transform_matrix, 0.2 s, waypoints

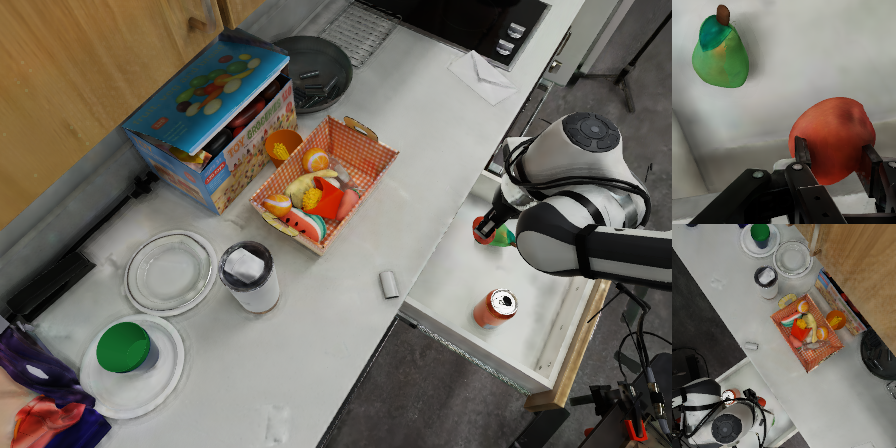R 614 -134 227, 12 -1 -99, -10 100 -2, 33. Camera 514 348 1004, 34 -29 -89, -64 -77 0
matrix: -0.988 -0.096 0.119 0.614 -0.098 0.995 -0.013 -0.134 -0.117 -0.025 -0.993 0.227; gripper: 0.033

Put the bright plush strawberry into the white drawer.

matrix: -0.983 -0.070 0.172 0.589 -0.075 0.997 -0.021 -0.134 -0.170 -0.034 -0.985 0.121; gripper: 0.000
